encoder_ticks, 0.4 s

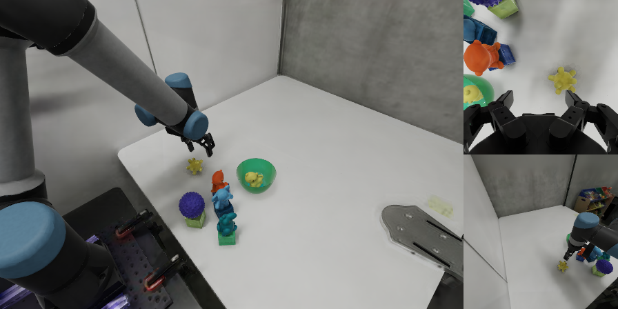R joints -169 -63 121 -149 -97 -187, 480 196 134, 5 -12 -99, -30 95 -13, 85. Camera 162 -397 728, 45 57 -68, 75 -65 -5
123,1329,3423,354,940,-75,85

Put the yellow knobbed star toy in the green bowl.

211,1381,3435,282,913,-135,85
